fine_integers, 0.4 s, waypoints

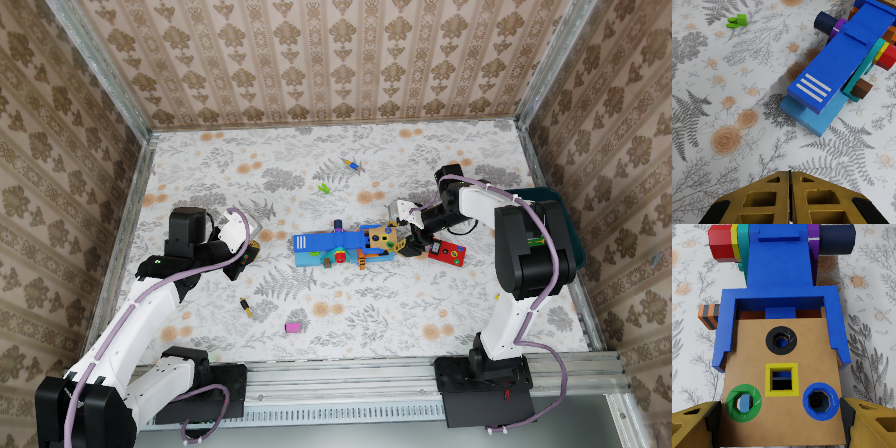R 313 -140 75, -1 77 -64, 100 2 0, 60. L 261 179 150, 50 -56 -67, -75 -67 0, 0. Camera -138 -9 939, 49 1 -87, -3 -100 -2
31306,-14006,7462,-16804,-17067,-7900,6001,26066,17949,14979,23729,-10623,10576,0

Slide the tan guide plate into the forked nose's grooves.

31200,-12864,7398,-16772,-17029,-8079,5672,26058,17953,14989,23731,-10622,10578,0
